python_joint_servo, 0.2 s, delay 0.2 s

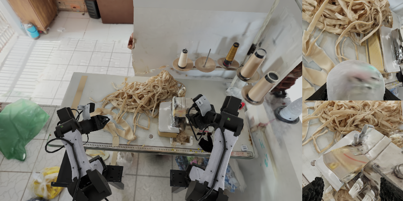R joints -21 62 71 -73 -43 -55, 245 -196 284, 55 53 -65, 70 -72 0, 59. L joints 35 54 46 -63 54 15, 219 216 203, 61 -56 -56, -9 -75 66, 38. Camera -136 -28 1000, 52 3 -86, 7 -100 1
right.servo_j([-0.366, 1.082, 1.234, -1.266, -0.758, -0.959])
right.gripper.move(0.059)
left.servo_j([0.613, 0.947, 0.798, -1.093, 0.944, 0.267])
left.gripper.move(0.038)

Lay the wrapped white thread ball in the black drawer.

right.servo_j([-0.625, 1.055, 1.131, -1.150, -0.862, -1.080])
right.gripper.move(0.061)
left.servo_j([0.907, 1.071, 0.780, -1.340, 0.755, 0.750])
left.gripper.move(0.027)
